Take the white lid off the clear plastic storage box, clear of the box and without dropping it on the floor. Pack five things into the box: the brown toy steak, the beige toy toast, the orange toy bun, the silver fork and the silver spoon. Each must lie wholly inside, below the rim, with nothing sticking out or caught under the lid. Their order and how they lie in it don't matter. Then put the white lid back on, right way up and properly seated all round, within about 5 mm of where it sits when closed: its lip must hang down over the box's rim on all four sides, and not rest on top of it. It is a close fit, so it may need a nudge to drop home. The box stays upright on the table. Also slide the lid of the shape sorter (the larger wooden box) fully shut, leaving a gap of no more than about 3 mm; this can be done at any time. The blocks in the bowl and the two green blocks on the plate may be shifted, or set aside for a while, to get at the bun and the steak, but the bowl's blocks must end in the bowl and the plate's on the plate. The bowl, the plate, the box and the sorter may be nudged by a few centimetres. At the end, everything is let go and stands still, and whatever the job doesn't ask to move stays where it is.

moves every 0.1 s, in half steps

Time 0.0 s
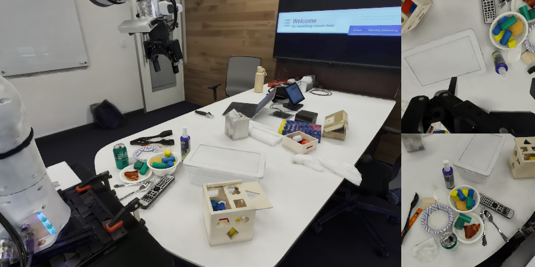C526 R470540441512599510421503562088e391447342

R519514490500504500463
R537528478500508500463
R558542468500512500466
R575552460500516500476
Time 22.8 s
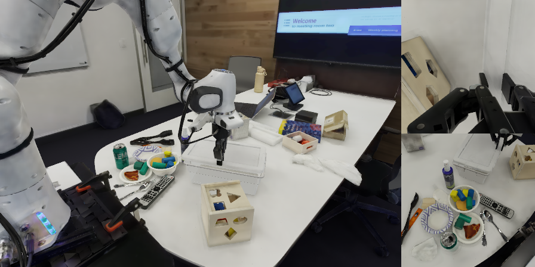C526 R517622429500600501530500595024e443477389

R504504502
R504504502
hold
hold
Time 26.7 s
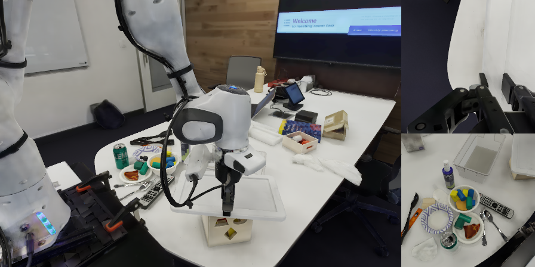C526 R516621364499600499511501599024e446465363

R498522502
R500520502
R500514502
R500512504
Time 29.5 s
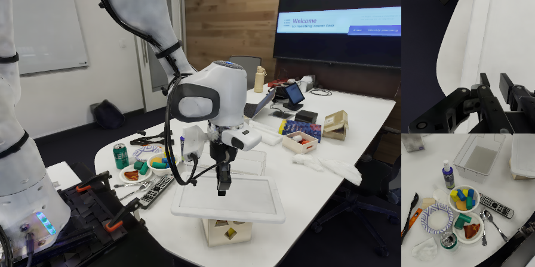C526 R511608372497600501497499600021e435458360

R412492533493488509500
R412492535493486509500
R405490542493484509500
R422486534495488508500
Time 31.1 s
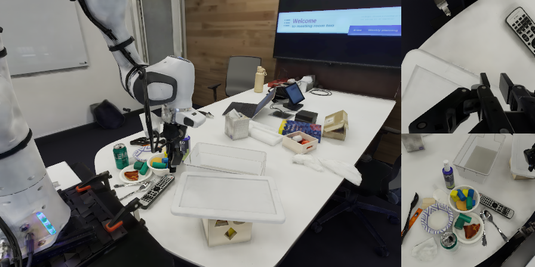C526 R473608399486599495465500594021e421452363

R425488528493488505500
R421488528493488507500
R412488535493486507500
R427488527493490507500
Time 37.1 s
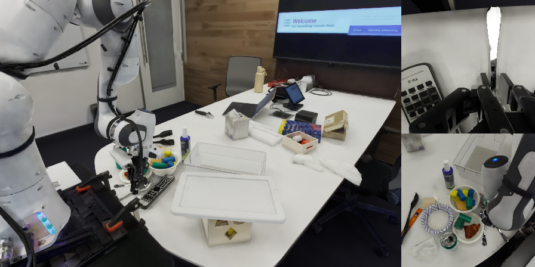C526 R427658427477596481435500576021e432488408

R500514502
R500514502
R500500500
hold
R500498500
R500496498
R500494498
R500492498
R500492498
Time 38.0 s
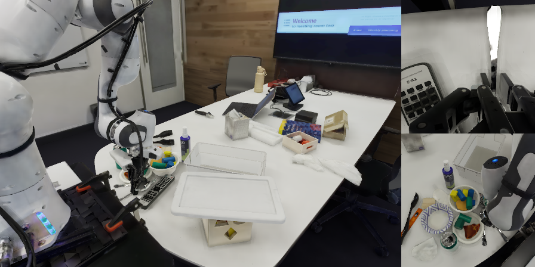C526 R427658427477596481435499576021e433488408

R500492498500500500480
R500492498500500500480
R500492498500500500483
R498492498500500500490
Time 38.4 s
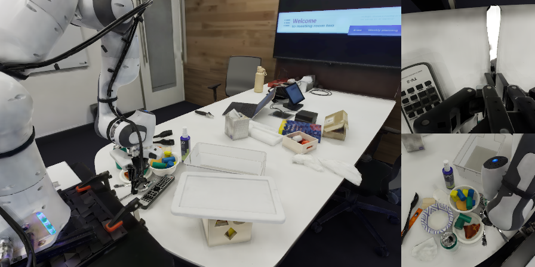C526 R427658427477596481435499576011e433488408

R498492498500500500490
R498492498500500500490
R498492498
R498492498
R498494498
R498494496
R500484500
R502474502
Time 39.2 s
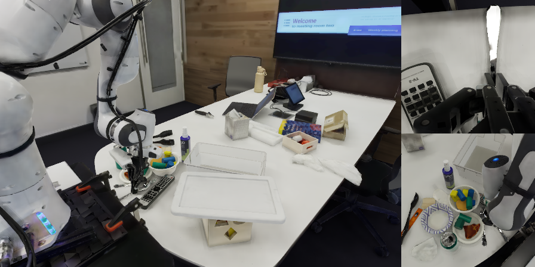C526 R427657427477596482435500576011e432487407

R509454509
R513438513
R514432516
R515432514
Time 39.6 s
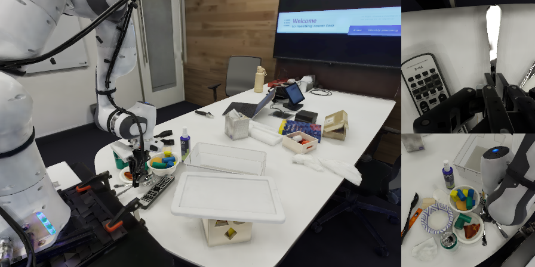C526 R429650430478596483435499576011e430481404

R510452505
R504472498
R501490494
R499498492
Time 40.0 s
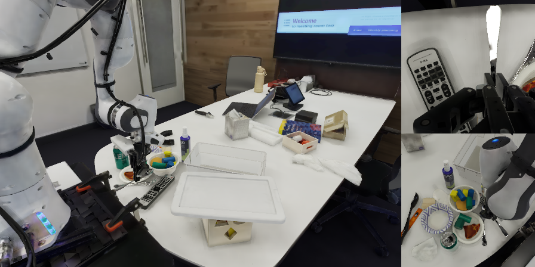C526 R431645431479596483435499576011e429477401

R499502494
R499502494
hold
hold
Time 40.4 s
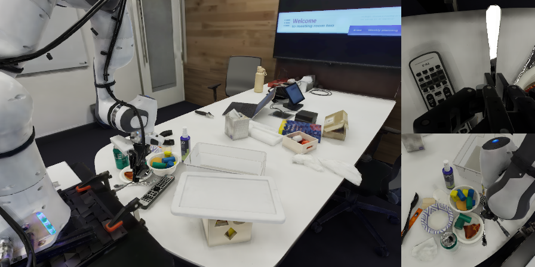C526 R430645430478596481435500576011e429477401

hold
R504502504
R503502506
R504502504
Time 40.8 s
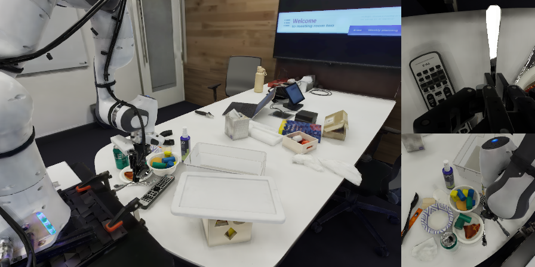C526 R430645430478596481435500576011e429477401

hold
hold
hold
hold
R498502502
R498502502
R498502502
R498502502
R498502502
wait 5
R500474500500506500490
R500448500500510500490
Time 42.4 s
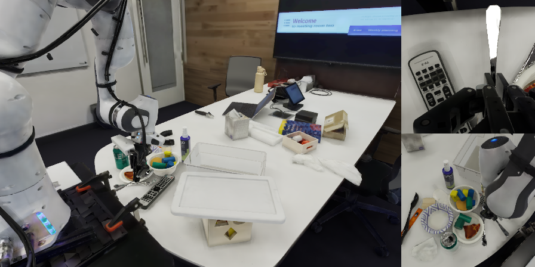C526 R430645430477596481436500577011e429476400

R500402500500520500490
R498362500500528500490
R512334497502536498490
R527324495502542498490
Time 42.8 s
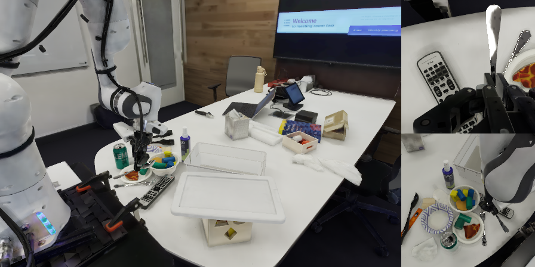C526 R433630433474595484445499584011e426467392

R547356495502540498490
R563394495502538498490
R573428498500534498490
R551460497500526500490
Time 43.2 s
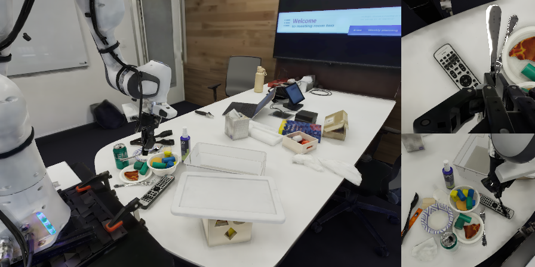C526 R444614433473596489460499592011e422458380

R553480508500524502490
R561490516500524502490
R576494522500526502490
R562498521500520502490
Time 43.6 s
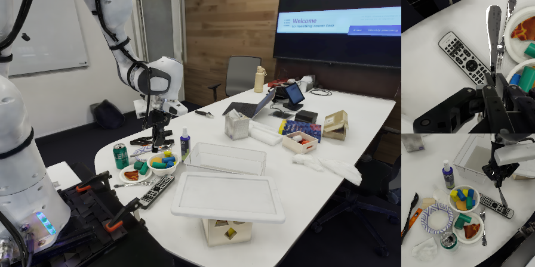C526 R454611434473596492469499595011e424459379

R566504523500520502490
R570506525500522502490
R581506529500524502490
R566504525500520502490
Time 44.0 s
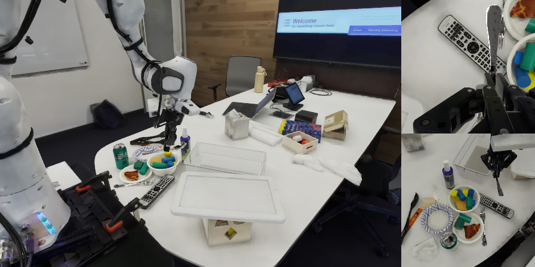C526 R465611436472596494477499597011e429462381

R570504525500522502490
R572504528500522502490
R581504533500524502490
R565504529500520504490
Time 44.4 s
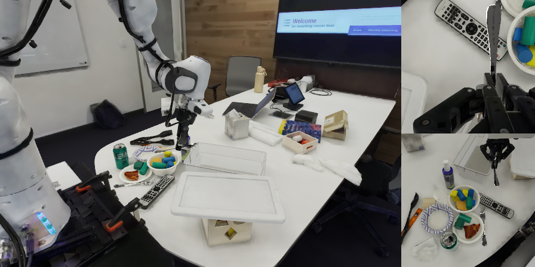C526 R477611438472596496485500599011e433465383

R569504529502522504490
R573506530502522502490
R585504533500524502490
R567504529500520502490
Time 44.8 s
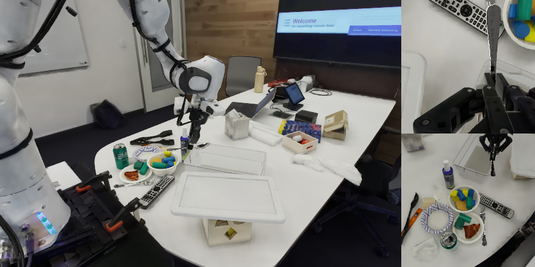C526 R488611440472596499494499600011e438469384

R571504532500520502490
R575504534502522502490
R585504537502524502490
R569504533502520502490
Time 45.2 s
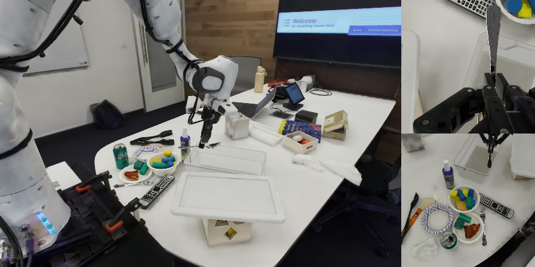C526 R500611442472596502503499600011e443474386

R571506534502520502490
R577510536500522502490
R586510539500524502490
R571510536502520502490
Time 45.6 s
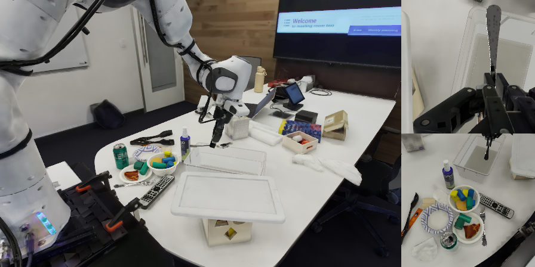C526 R510612444472596503511500599011e448479387

R567528535502520502490
R565546535502520502490
R568560537502520502490
R553550534502516502490
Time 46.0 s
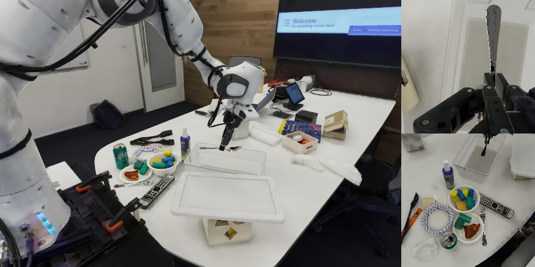C526 R520618446472596506520499598011e454489389

R537562530502512502490
R525572529502508502490
R519584530
R515570530
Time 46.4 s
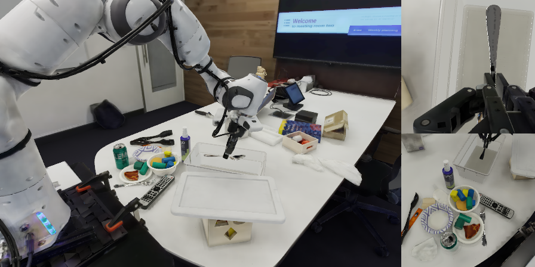C526 R524628446471595506522500597011e458498391

R513574530
R511580529
R511586529504504496490
R511572529505504494490
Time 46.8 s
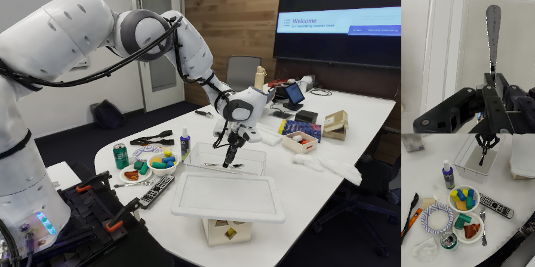C526 R524640446469595505523502597011e461507392

R511568529505504494490
R511558529507504495490
R511550529506504497490
R511544529506502497490
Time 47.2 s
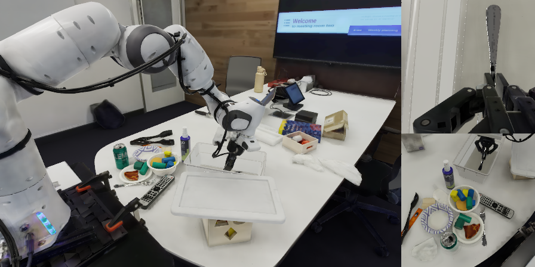C526 R524648446470595505523502597011e462513393

R511534529506502497490
R511528529507502495490
R511524527507502495490
R509522527505502494490
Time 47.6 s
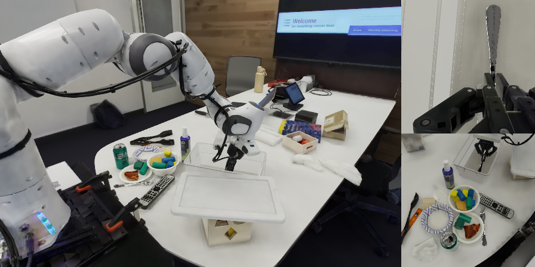C526 R524653447470595505523502597011e463518393

R509522527504502496490
R509524527504502496490
R507524525504502496490
R505518525504502496490
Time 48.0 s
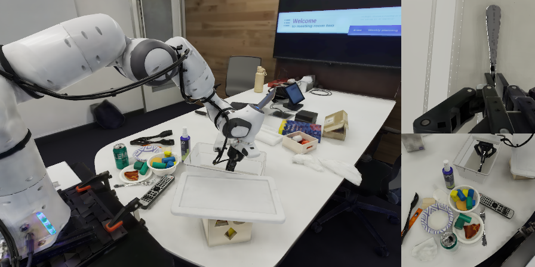C526 R524656447470595505523502597011e463521394

R505512525504502496490
R507506525506502497522
R507502525506502497522
R506502523506502497521
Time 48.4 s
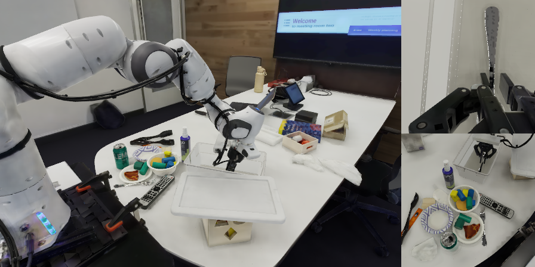C526 R525656447470595506523501597025e463522394

R506502523504502496512
R504504521
R503504514
R501504508
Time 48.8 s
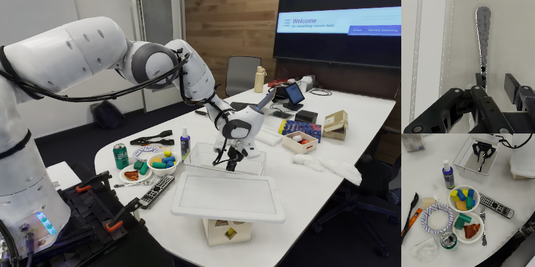C526 R525656450471595508524499597033e463522394

R500502504
hold
hold
hold
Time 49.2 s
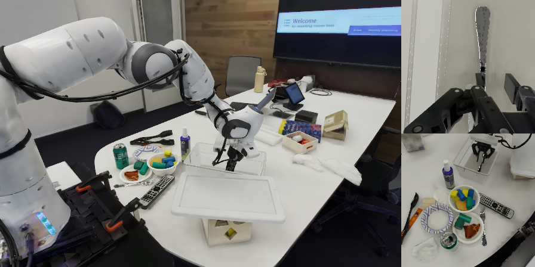C526 R525656451471595508524499597033e463523394

R500502496
R500502496
R500500496
hold
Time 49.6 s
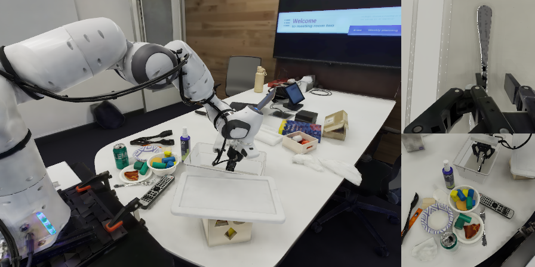C526 R525657450471596508524499597033e463522394

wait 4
R500472500
R500446500
R498400500
R492362495
R483336490498498502500
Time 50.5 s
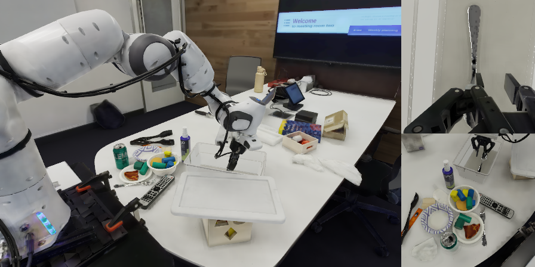C526 R529646452474596509524497597033e462516394

R474322483498496504500
R450326475496492504500
R429336468494488503500
R401384464494488503500
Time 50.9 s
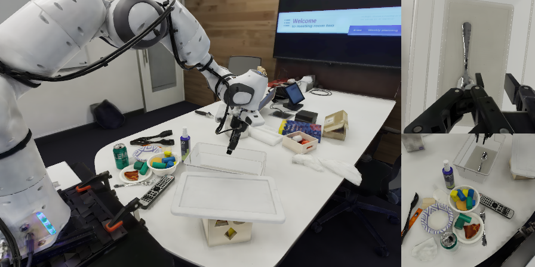C526 R527622454475596511521495598033e457498392

R380426459492488503500
R370462454492488501500
R398482457492490499500
R400490459494490497500
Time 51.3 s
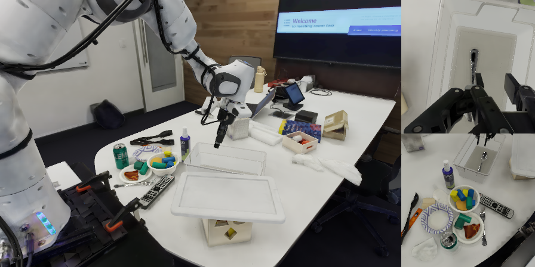C526 R515616453473596508518497598033e450486391

R399490461494490497500
R391488462496490496500
R407486468496490496500
R403484470496490496500
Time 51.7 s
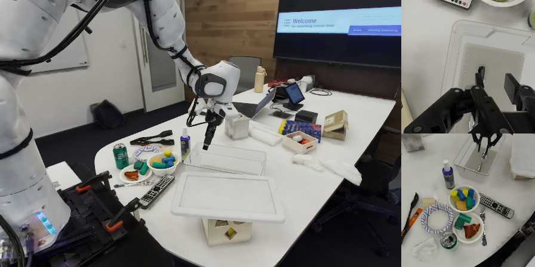C526 R501616450474596506515497599033e444479390

R399482469496490498500
R391484468496490498500
R408484472498492498500
R406486472498492496500
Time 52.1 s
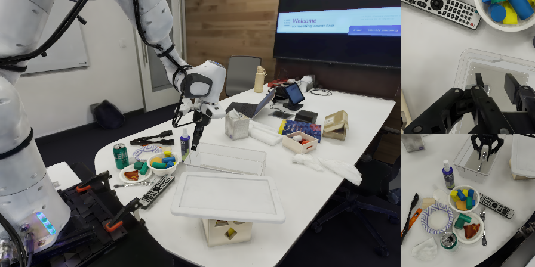C526 R489616449475597505511498599033e439473389

R402486472498494496500
R390486470498492496500
R408484474498494496500
R404484476498496496500
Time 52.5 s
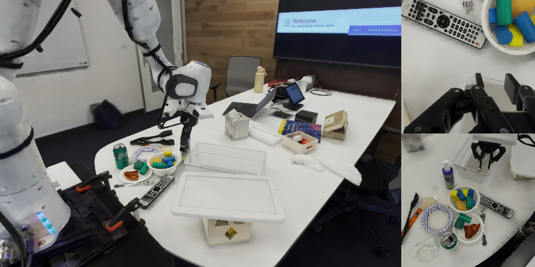C526 R478616447476597504507498600033e434469388

R402482476498496498500
R392484475498496498500
R410484476
R406484476498496496500
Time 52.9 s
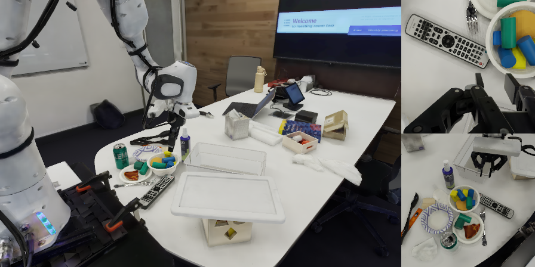C526 R466616446477597503504498600033e429465386

R402486478
R392486477498496496500
R410486478
R408484476500496498500
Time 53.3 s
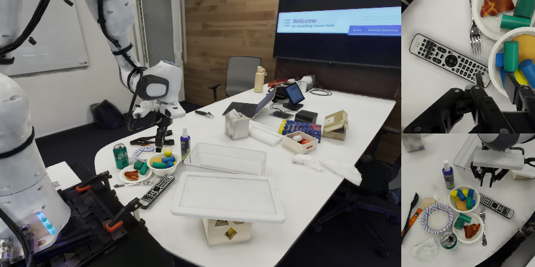C526 R455616445478598502502499600033e424462385

R406484476500496498500
R398486475500496498500
R414486477
R410486476500496496500
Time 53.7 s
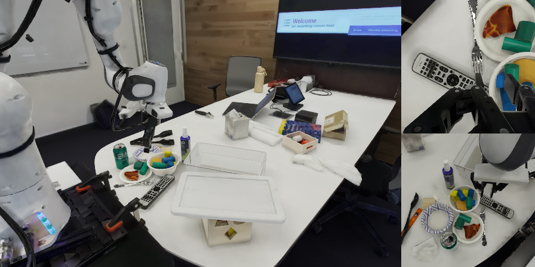C526 R443616444478598501499498600033e420460384

R408486474
R398486473498496496500
R416486475
R414488475500496496500
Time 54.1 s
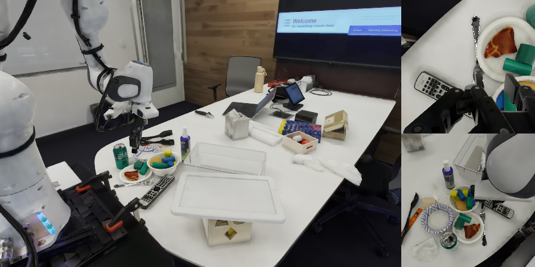C526 R429616443480598500497499600033e414458383

R412490475500496496500
R402494474500494496500
R420494476500496496500
R424510476500496496500
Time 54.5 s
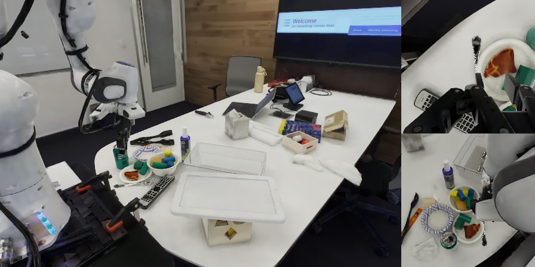C526 R418616442480598500494499600033e411457383

R428526474500496496500
R422542474
R438540477498496498500
R454560481
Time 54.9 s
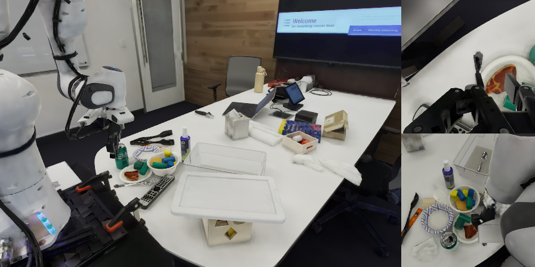C526 R408621440482598500491498600033e409459387

R471576487
R477592488
R481580492
R482584498
